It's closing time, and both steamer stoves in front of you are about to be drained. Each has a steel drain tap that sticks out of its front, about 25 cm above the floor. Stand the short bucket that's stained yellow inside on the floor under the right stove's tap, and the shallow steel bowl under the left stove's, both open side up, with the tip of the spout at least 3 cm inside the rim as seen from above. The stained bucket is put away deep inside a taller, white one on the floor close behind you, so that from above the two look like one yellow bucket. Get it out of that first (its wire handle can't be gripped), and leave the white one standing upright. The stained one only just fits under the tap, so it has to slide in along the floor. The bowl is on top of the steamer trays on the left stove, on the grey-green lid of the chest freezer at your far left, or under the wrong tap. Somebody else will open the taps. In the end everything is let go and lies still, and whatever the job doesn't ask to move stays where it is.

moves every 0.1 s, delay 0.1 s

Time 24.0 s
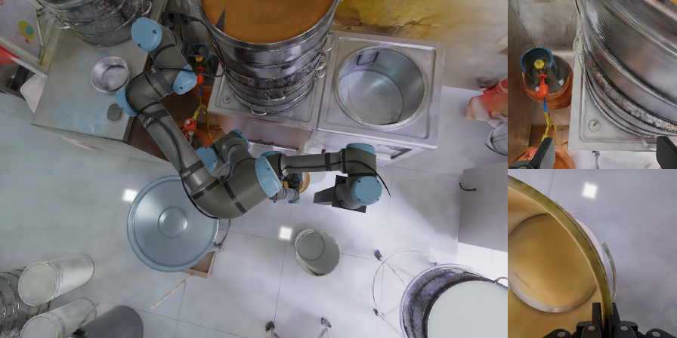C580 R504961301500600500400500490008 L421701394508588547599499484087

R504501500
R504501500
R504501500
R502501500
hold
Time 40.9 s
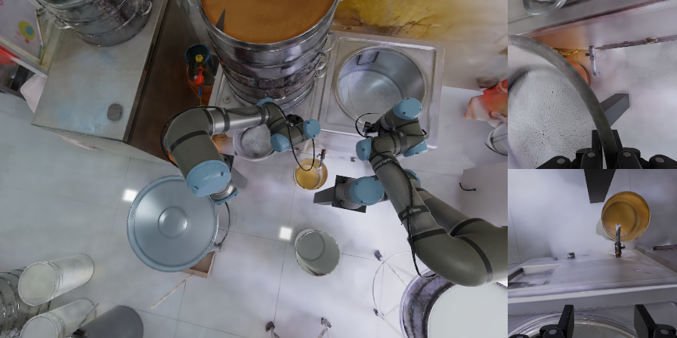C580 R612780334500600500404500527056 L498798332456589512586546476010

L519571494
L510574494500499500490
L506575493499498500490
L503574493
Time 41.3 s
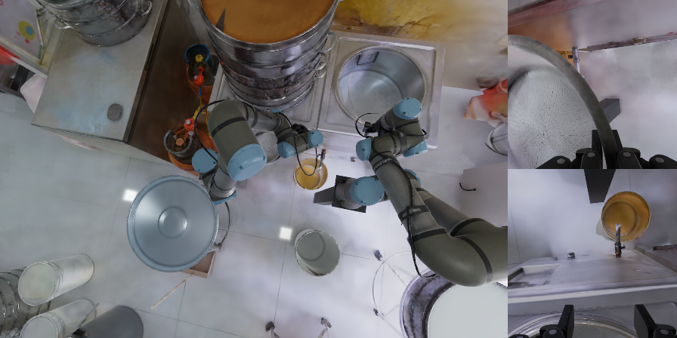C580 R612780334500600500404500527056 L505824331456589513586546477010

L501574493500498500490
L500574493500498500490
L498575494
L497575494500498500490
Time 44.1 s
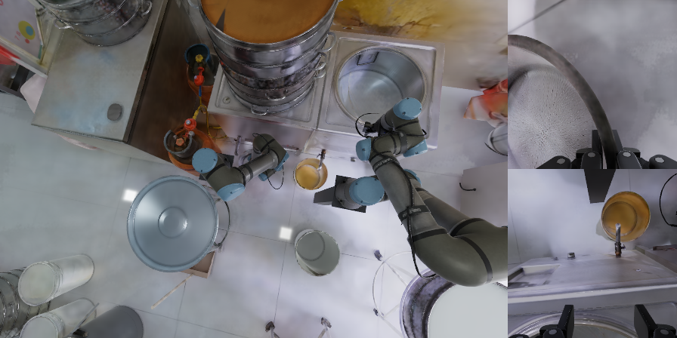C580 R612780334500600500404500527056 L467999337459590518581545462010

L455528523501496500490
L465527518501498499490
L473527512500498498490
L486523503499499497490
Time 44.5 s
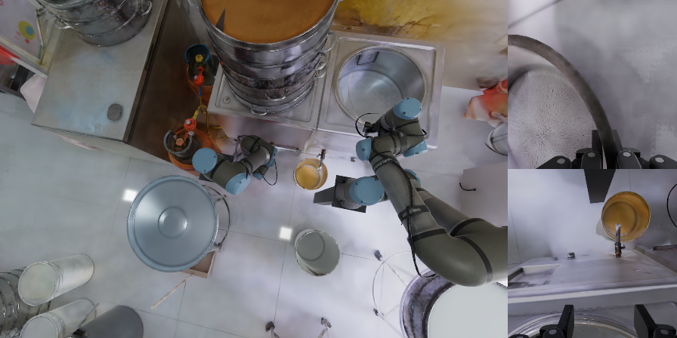C580 R612780334500600500404500527056 L452999344459590517583544465010

L494519501
L500510498
L500505499
hold
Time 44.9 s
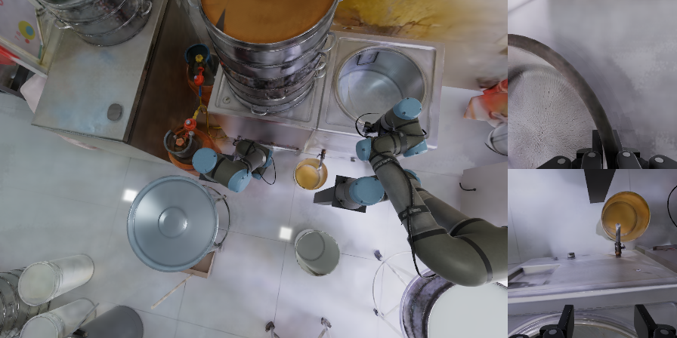C580 R612780334500600500404500527056 L450999345461591516584542466010

hold
hold
L500500499499500499536
L500500499499500499536
L500500499499500500536
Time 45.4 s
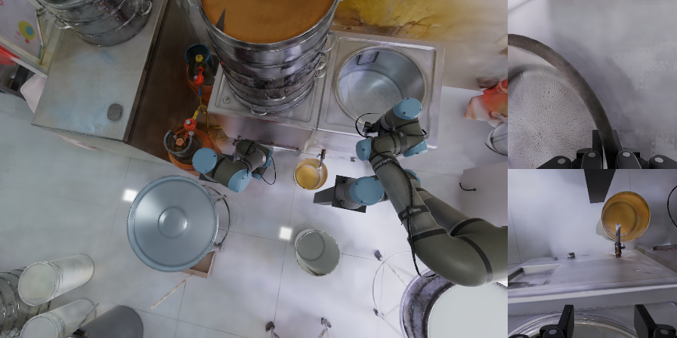C580 R612780334500600500404500527056 L449999345461591516584542466014

L501500501500500500527
L500500500500501500515
hold
hold
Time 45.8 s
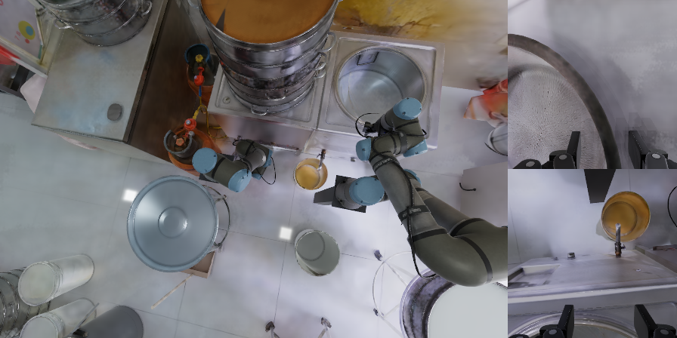C580 R612780334500600500404500527056 L450999345462591516584541465045

hold
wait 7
L504492499
L507483498
L515469496
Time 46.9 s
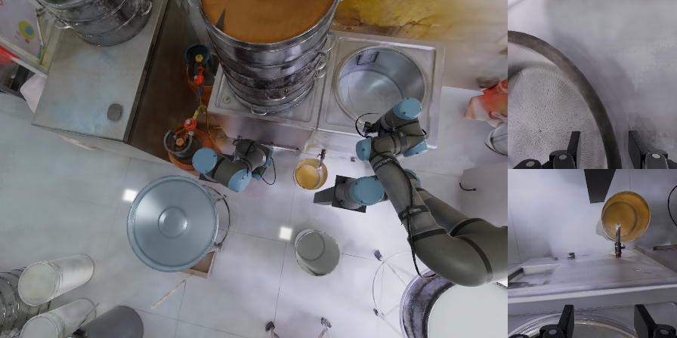C580 R612780334500600500404500527056 L450999344462591515584541465045

L520461495
L531454491503504498500
L538453488505507497500
L545454483507511496500
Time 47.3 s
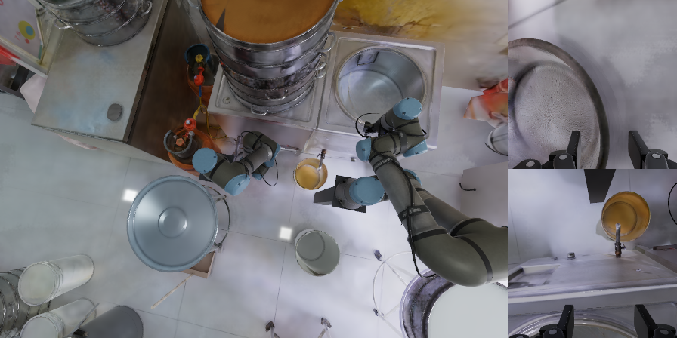C580 R612780334500600500404500527056 L457999340463591518583541463045

L547455481507512496500
L546455478503510495500
L544453476498506495500
L538457478492501494500
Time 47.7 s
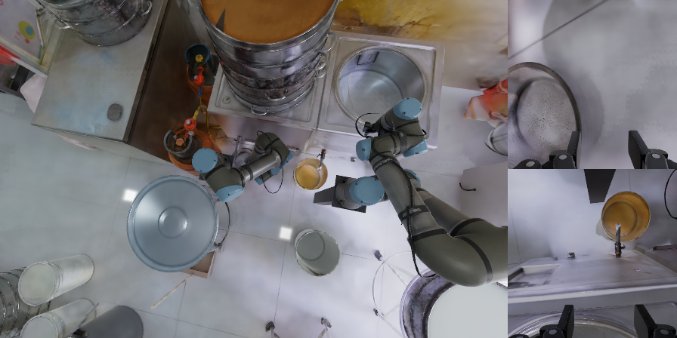C580 R612780334500600500404500527056 L473985332470592527580539454045

L532462480490499494500
L522472486490498495500
L516479490492498496500
L509489496496499498500
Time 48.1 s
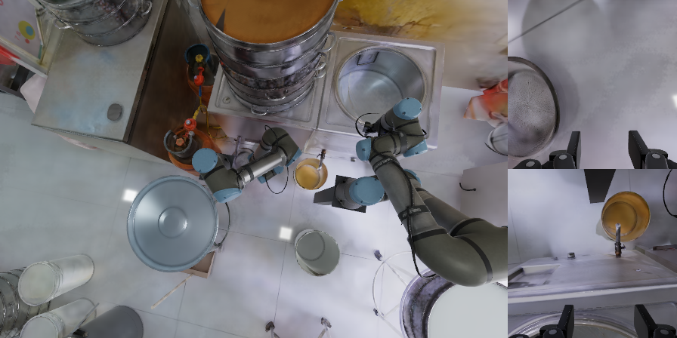C580 R612780334500600500404500527056 L483972325476596516583528451045

L505495499
L503499502
L503499502
L503499502
L502500502
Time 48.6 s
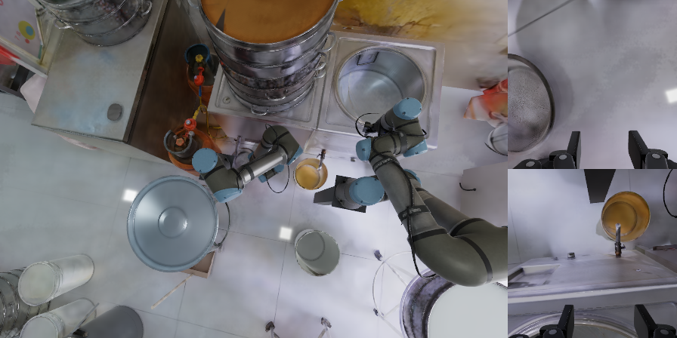C580 R612780334500600500404500527056 L484970324477597513583526451045

hold
hold
hold
hold
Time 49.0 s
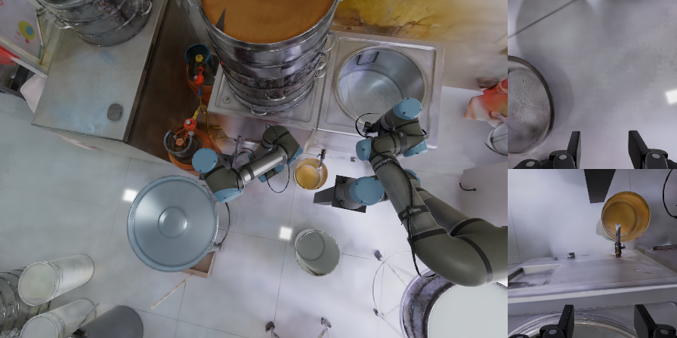C580 R612780334500600500404500527056 L485970325478597513583526451045

hold
hold
hold
hold
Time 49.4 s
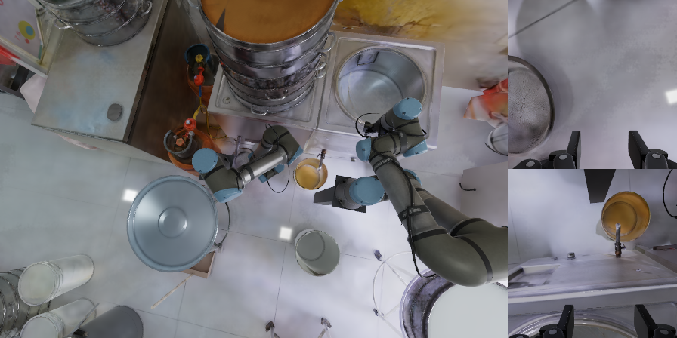C580 R612780334500600500404500527056 L485970325478597513583526451045

hold
hold
hold
hold
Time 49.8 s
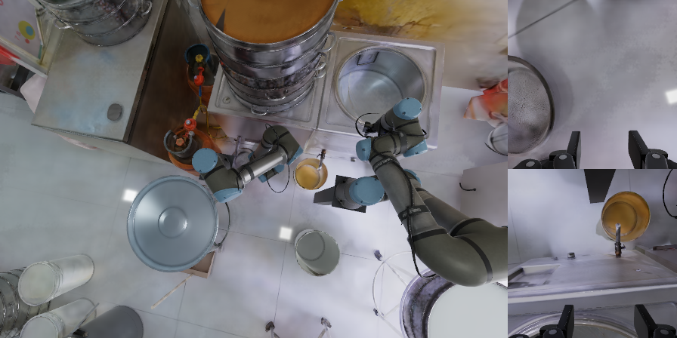C580 R612780334500600500404500527056 L485970325478597513583526451045

hold
hold
hold
hold
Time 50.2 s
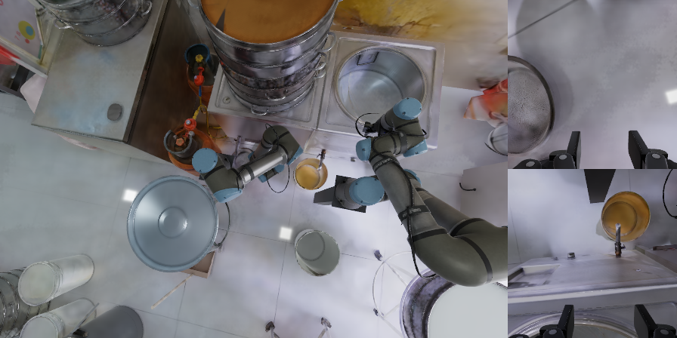C580 R612780334500600500404500527056 L485970325478597513583526451045

done
